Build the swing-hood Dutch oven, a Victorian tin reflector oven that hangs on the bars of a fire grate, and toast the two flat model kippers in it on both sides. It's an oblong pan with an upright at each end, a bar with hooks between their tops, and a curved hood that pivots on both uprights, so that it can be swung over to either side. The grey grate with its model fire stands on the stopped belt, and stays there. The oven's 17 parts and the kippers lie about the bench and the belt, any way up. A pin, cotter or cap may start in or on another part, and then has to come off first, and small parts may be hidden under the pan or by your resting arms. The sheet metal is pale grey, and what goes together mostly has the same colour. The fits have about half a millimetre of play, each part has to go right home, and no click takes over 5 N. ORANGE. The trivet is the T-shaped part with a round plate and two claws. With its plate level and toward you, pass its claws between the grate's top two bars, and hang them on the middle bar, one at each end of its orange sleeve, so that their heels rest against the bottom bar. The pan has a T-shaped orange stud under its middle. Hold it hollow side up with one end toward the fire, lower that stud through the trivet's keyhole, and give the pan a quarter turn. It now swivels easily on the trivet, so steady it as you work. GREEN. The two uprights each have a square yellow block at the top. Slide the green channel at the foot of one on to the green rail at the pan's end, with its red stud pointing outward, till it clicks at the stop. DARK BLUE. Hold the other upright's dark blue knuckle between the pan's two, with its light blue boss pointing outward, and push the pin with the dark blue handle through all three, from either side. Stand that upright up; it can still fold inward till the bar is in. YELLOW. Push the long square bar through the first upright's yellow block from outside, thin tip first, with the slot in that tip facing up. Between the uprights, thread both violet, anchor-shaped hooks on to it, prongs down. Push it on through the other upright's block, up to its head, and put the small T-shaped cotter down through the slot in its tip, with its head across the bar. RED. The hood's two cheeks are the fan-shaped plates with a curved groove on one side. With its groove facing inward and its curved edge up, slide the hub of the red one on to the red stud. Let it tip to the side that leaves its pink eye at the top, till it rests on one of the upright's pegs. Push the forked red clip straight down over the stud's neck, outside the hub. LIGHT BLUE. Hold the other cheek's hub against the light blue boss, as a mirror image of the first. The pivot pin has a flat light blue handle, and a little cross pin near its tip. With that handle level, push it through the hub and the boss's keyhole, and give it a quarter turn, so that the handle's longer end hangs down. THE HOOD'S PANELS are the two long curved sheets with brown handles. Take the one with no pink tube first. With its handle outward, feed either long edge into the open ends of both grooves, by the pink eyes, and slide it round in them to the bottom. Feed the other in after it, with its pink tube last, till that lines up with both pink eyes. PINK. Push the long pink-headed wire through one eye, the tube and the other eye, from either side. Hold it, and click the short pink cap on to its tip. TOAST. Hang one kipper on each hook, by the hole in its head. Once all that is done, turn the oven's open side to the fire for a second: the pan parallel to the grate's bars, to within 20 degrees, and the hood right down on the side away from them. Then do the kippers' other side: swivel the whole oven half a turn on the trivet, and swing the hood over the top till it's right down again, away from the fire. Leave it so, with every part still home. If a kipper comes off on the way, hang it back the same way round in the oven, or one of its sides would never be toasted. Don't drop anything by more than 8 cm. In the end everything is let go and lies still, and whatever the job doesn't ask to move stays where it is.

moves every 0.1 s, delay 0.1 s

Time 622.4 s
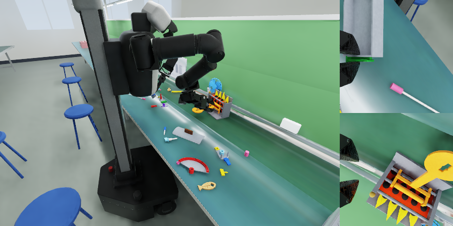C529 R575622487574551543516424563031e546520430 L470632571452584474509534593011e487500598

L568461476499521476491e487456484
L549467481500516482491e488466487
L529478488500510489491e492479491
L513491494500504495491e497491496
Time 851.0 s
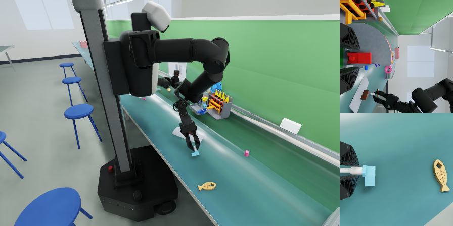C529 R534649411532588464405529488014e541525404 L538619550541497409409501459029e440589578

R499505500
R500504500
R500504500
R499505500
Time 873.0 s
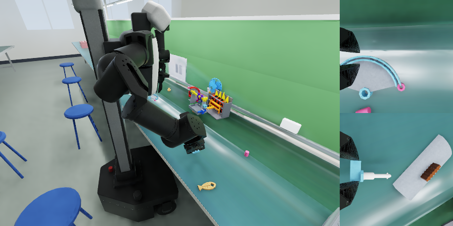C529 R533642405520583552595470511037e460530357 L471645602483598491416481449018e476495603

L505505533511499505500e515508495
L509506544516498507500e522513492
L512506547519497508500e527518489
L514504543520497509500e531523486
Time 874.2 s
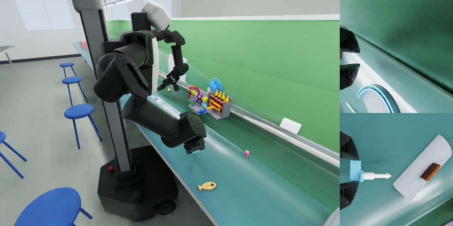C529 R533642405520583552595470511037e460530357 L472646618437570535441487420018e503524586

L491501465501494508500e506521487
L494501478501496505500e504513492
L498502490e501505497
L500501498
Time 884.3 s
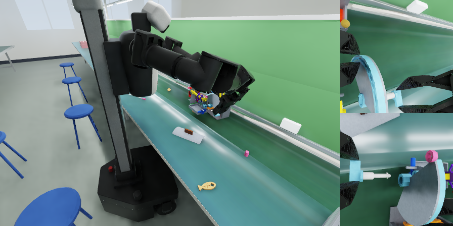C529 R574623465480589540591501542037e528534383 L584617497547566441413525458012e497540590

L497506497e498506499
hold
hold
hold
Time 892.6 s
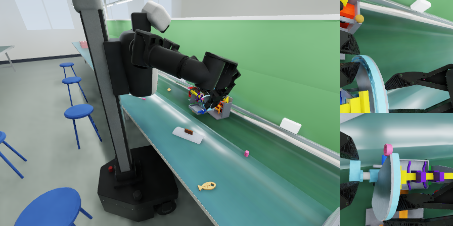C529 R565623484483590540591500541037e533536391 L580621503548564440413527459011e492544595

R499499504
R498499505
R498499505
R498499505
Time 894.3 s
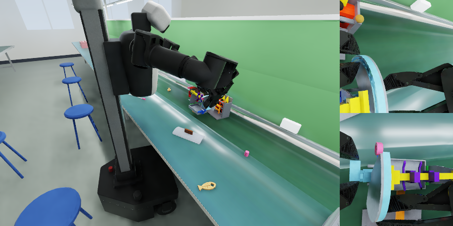C529 R564623486483590539591499541037e534536392 L580621503548564440413527459011e492544595

R499501499506499488500
R498501499507498485500
R498501499507498484500
R498501499508499484500
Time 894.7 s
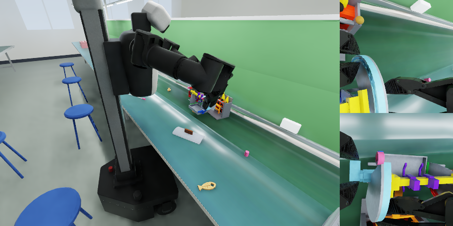C529 R565624487500588547588478542037e529536385 L581621503548564441413527459011e492543595

R498502499508499484500
R498502499508499484500
R498502499507499484500
R498502499507498484500
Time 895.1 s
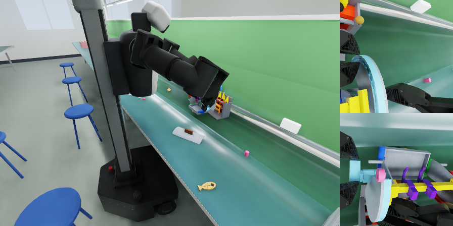C529 R565624487519580556579453539037e521537377 L581621503548564441413527459011e492543595

R498502499508498484500
R498502499508499484500
R499502499507499484500
R499501499507499484500
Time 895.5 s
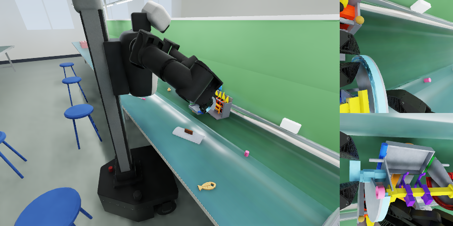C529 R565625487536567565564432535037e516539373 L581621503548564441413527459011e492543595

R499501499508499484500
R499502499508498484500
R500502500507498484500
R500502500507499483500
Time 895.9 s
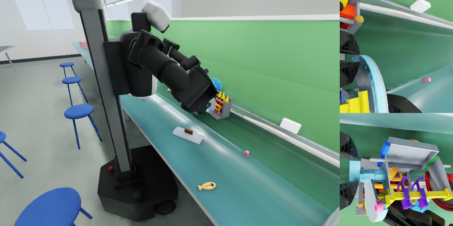C529 R565625487548549573545415528037e513543372 L580621503548564440413527459011e492544595

R501501500508499483500
R500501500508499484500
R501501500507499483500
R501501500507499483500
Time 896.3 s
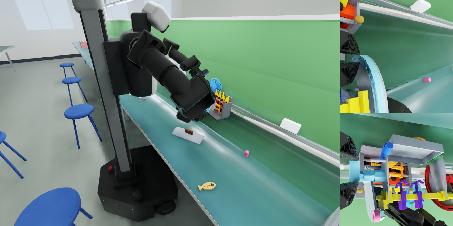C529 R566626487557528578523404518037e513549375 L580621503548564440413527459011e492544595

R501501500506498485500
R501501500505499487500
R501500500504499490500
R500500500503499492500
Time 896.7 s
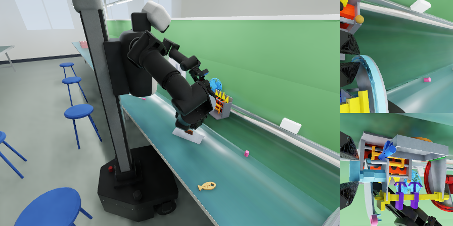C529 R566626487559509580503401510037e514555379 L580621503548564440413527459011e492544595

R500500500502500495500
hold
hold
hold
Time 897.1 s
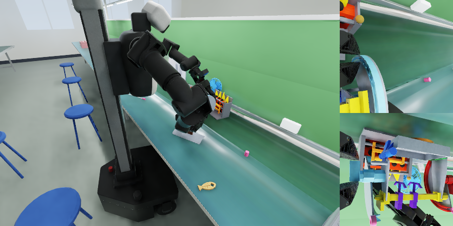C529 R566626487559504581497400507037e514558380 L580621503548564440413527459011e492544595

hold
R500499500500500499514
R500499500500500500508
R501500499500500500505
R501501498
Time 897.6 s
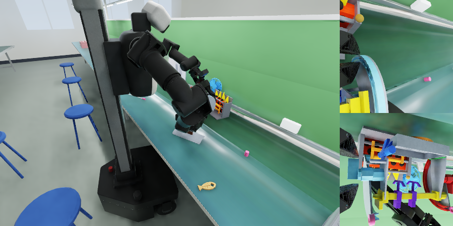C529 R566625488559504581497400507045e514558381 L580621502548564440413527459012e492544595

R501501498
R501501498
R501501498
hold
hold
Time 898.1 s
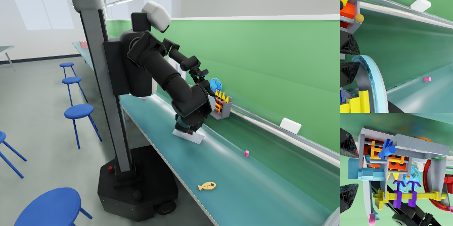C529 R566625488559504581497400507045e513557380 L580621502548564440413527459012e492544595

hold
R495500492e497497495
R485500478e490492487
R481499476e488491485
R487502487e493495492
R495500499
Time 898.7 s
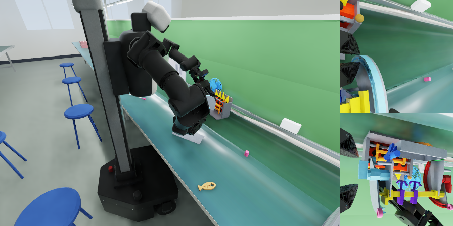C529 R562625480559504581496400508045e511555376 L580621502548564440413527459012e492544595

R498499502
R498499502
R498499502
R498499502
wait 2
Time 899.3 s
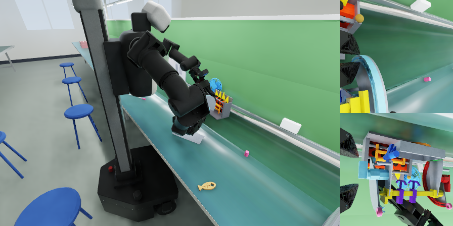C529 R561625480559504581497400507045e510555376 L580621502548564440413527459012e492544595

L500501500499500502490
L500503500498500504490
L501503500498500503490
L501503499498500504490
L500504499498501505490
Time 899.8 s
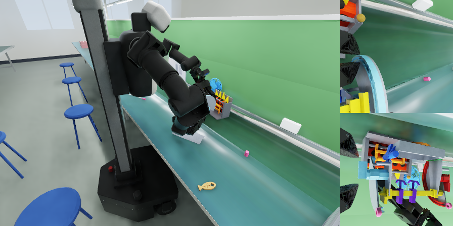C529 R561625480559504581497400507045e510555376 L580622503545565439412522458012e492544594

L500504499498501505490
L500504500498500504490
L500504499498500504490
L500504499498500505490
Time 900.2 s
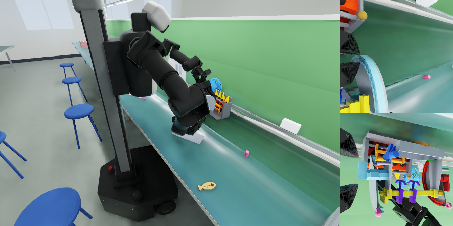C529 R561625480559504581497400507045e510555376 L580623503541566437410516459012e493544593

L500503499498500504490
hold
hold
hold
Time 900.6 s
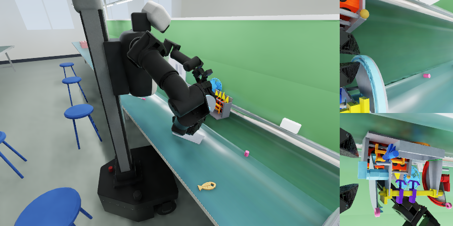C529 R561625480559504581497400507045e510555376 L581624503538566436410512458011e494544592

hold
L500500500500500500514
L501500500500500500508
L498496504500500500506
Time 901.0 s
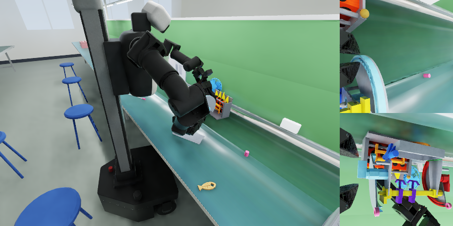C529 R561625480559504581497400507045e510555376 L581624503538566436410511458015e494544592

L495492508
L495490510
L495490510
L494489510
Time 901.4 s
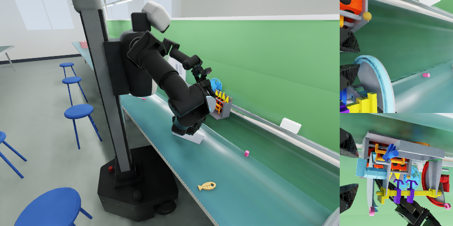C529 R561625480559504581497400507045e510555376 L579621505538566436410511458018e492543595

L494490510
L497494506
L499498502
hold
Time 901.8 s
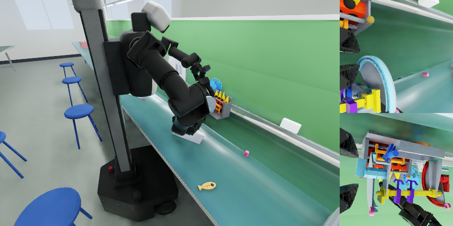C529 R561625480559504581497400507045e510555376 L577618508538566436410512458018e490541598

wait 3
R500501491501500500500e496499496
R499503467504501500500e486495488
R499506433505503501500e474489478
R496506408504504501500e468481472
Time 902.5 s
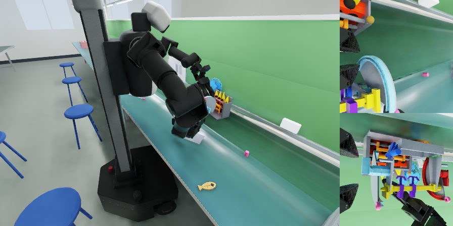C529 R560625473559499581497400501045e507553373 L577618508538566436410512458018e490541598

R494500400504505501500e470476474
R493494411502504501500e477476480
R496494440e486482488
R499497474e495492495
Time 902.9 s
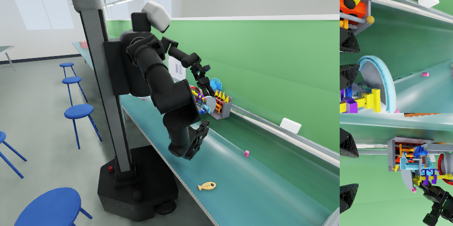C529 R556623438562496578499400495045e496545364 L577618508538566436410512458018e489541598

R501499494
hold
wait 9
L501487500499500498500e497496504
L502455498497499494500e490485512
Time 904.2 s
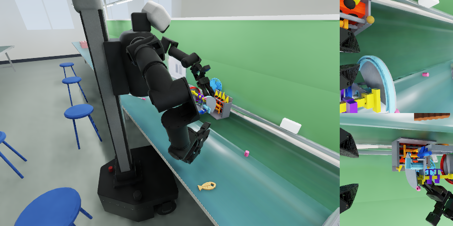C529 R556623434563496578499400496045e495543363 L577618508538566436410512458018e489540598

L500420496496498489500e482475520
L494401494496499486500e476470523
L486409494496500487500e475472520
L487439496498500491500e481481513
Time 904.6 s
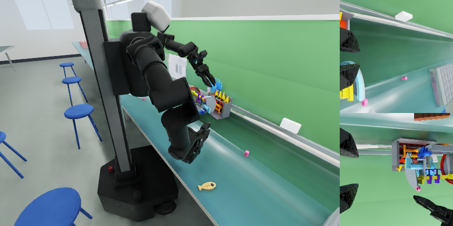C529 R556623434563496578499400496045e495543363 L575588507548557433413521456018e483532605

L493475499500500496500e491492506
L498494500
hold
hold
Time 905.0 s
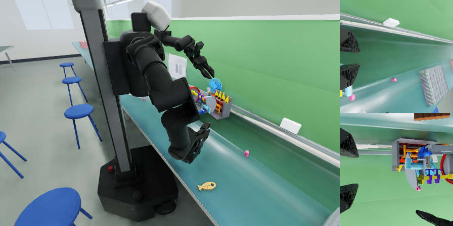C529 R556623434563496578499400496045e495543363 L572577506551553433414526455018e478528608

hold
L494511493499500500500e500506499
L476536476497501502500e500519498
L449562456493502506500e499533496
L428568444490503508500e496541494
L425555447489502509500e493539494
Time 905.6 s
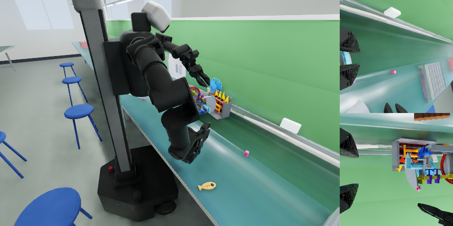C529 R556623434563496578499400496045e495543363 L561592495550550429414521454018e478536607

L444533463491501507500e494527495
L473514483496501504500e497512498
L493504495
hold
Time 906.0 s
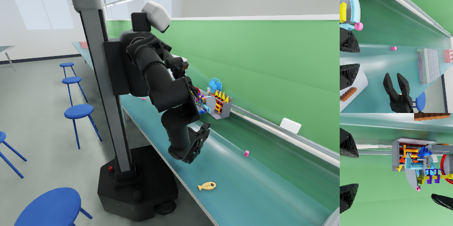C529 R556623434563496578499400496045e495543363 L543604484546547424412510453018e476545605

hold
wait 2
L501503498499499499500e500504498
L505512494498497498500e502513494
L508525487497494498500e504527486
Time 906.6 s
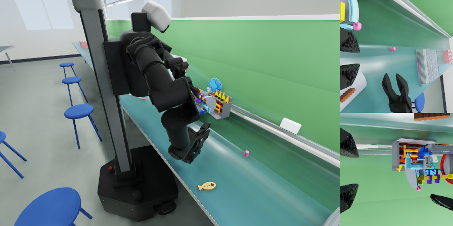C529 R556623434563496578499400496045e495543363 L544604483547545424413511452018e476548604

L506537480496492498500e503540478
L502543473494490498500e499549471
L494547468493487499500e492555465
L484547465492486499500e484558459
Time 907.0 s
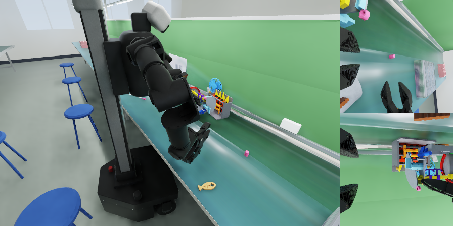C529 R556623434563496578499400496045e495543363 L547618475560538429421512440018e476563595

L475543462492486499500e475556455
L468539464492486501500e469550454
L465530466492487502500e466542456
L466523472493488502500e467532461
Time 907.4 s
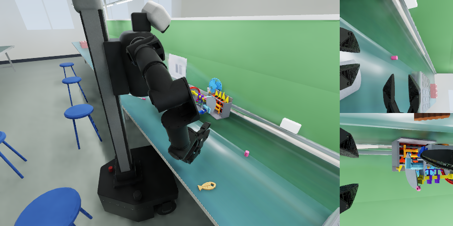C529 R556623434563496578499400496045e495543363 L539633461574529440436506424018e467584578

L471515478494491502500e473522469
L481509487497495501500e483512481
L493503495e493505492
L499500499
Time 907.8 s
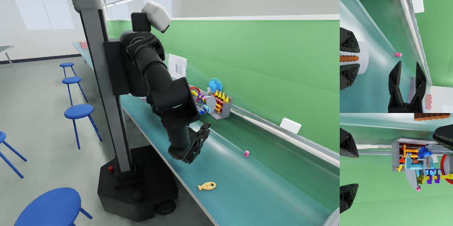C529 R556623434563496578499400496045e495543363 L529638454580526446444500417018e458592567

hold
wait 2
L502506499500500500509
L503512499500499500509
L503513499500500500507
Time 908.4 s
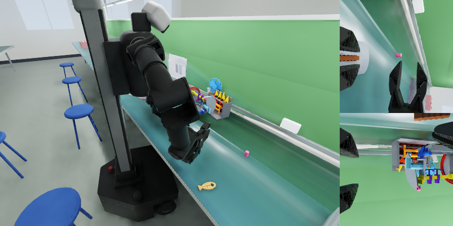C529 R556623434563496578499400496045e495543363 L529639453580526447445500417022e457593566

L502513498
L503514498
L502513498
L505511497
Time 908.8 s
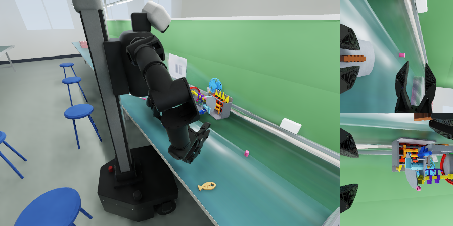C529 R556623434563496578499400496045e495543363 L530645453580526446444500417027e457594563

L508508495
L506504496
L503503498
L502503499
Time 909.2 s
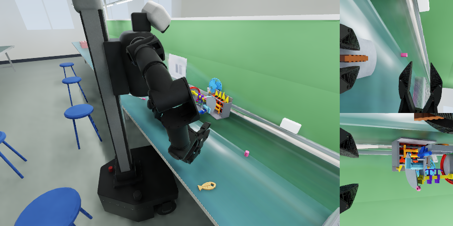C529 R556623434563496578499400496045e495543363 L532647451580526446444500417027e458594560

L502502499500499501474
L501500499500499501474
L500500499500500500482e505499500
L500500500500500500490e505499501
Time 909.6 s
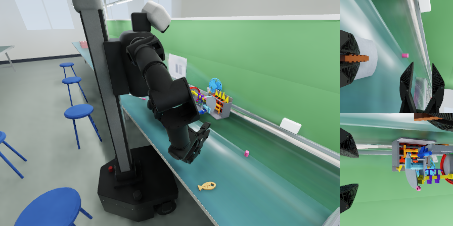C529 R556623434563496578499400496045e495543363 L533648451581527447445500416012e458594559

L500500500500501500490
L499499500500500500490
L500493500
L500488500
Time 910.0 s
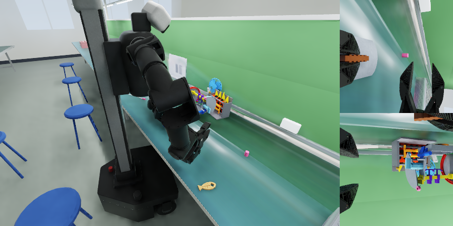C529 R556623434563496578499400496045e495543363 L533648451581527447445500416012e459594560

L500485500
L500489501
L500488500
L500487501
